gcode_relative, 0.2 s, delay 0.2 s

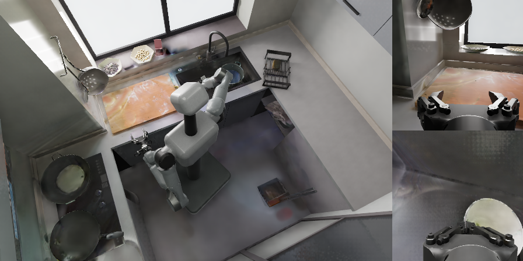R 494 -634 -129, 43 -32 -84, -22 -94 25, 5. L 415 194 173, 95 -19 -24, -19 -98 3, 89. Camera -395 335 1776, 28 -27 -92, -69 -72 0

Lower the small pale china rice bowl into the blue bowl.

T1 G91 G1 X0.1 Y0.0 Z5.9 A0.0 B0.0 C0.0 S0.0
